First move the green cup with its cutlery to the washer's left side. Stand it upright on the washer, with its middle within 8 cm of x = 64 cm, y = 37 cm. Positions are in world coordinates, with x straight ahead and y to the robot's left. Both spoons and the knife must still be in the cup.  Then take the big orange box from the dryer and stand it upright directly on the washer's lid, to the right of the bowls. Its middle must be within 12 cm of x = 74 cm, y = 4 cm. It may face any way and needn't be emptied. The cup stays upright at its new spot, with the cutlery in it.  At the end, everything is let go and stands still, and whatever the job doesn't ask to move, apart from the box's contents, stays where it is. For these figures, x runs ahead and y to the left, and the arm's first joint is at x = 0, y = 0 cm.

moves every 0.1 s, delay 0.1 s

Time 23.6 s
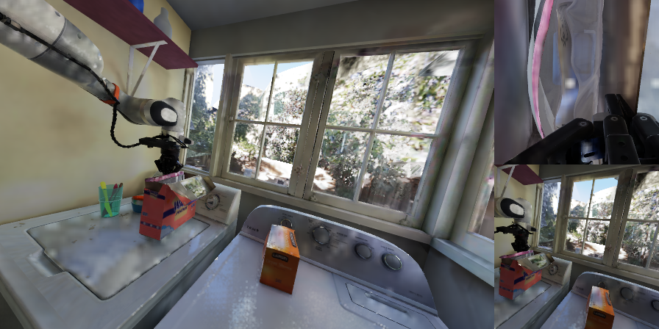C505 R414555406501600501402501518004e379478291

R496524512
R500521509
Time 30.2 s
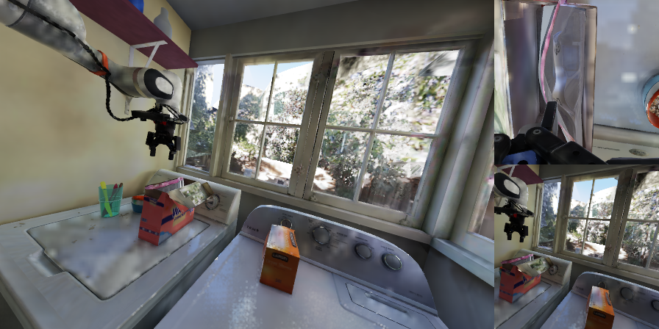C505 R409531401500600500402500520088e377473286

hold
hold
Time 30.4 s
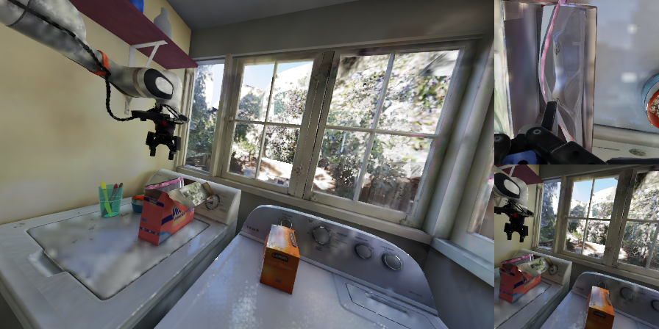C505 R409531401500600500402500520088e377473286

hold
hold
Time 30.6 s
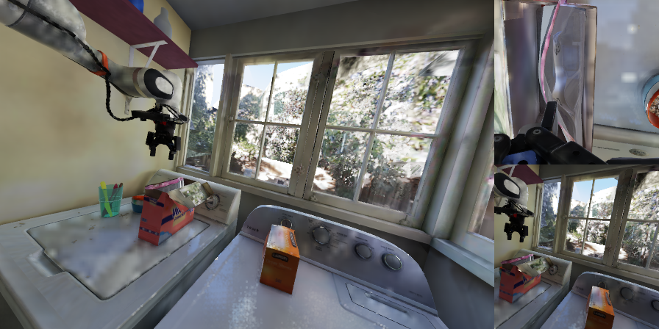C505 R409531401500600500402500520088e377473286

done
